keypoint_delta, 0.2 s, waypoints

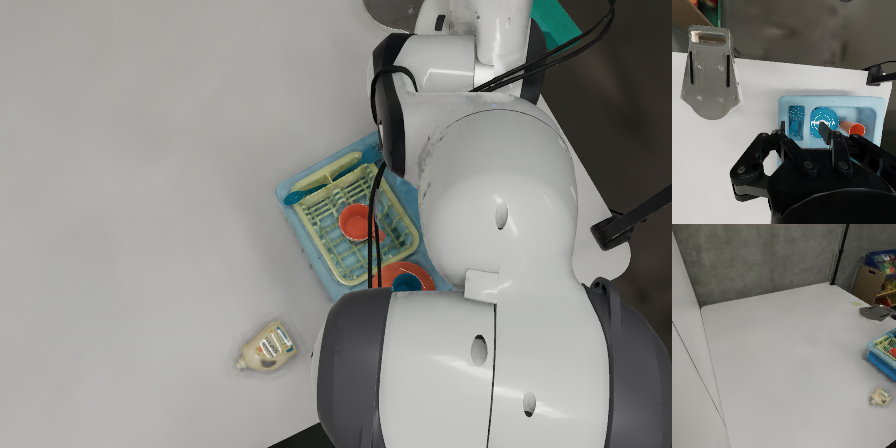R 212 922 431, 17 98 8, 50 -1 -86, 62. Camera 1097, 0 97 24, 100 0 0

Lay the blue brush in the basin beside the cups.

R506528508502499499498501507
